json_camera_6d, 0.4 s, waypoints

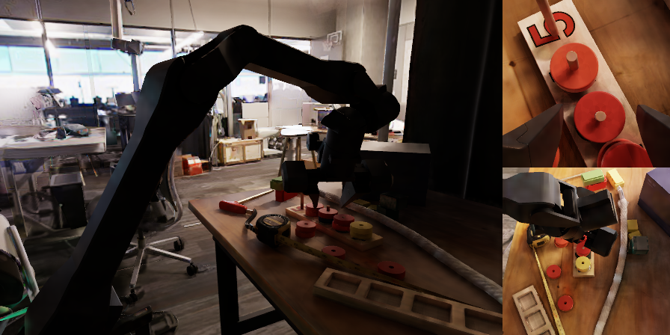R 148 68 617, 0 75 66, 100 -2 3, 48. Camera 249, -2 -98 -21
{"arm": {"position": [0.148, 0.068, 0.617], "rotation": [-0.030, -0.663, 0.748, 1.000, -0.017, 0.025], "gripper": 0.048}}

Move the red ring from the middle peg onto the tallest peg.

{"arm": {"position": [0.147, 0.077, 0.619], "rotation": [-0.028, -0.663, 0.748, 1.000, -0.015, 0.024], "gripper": 0.048}}
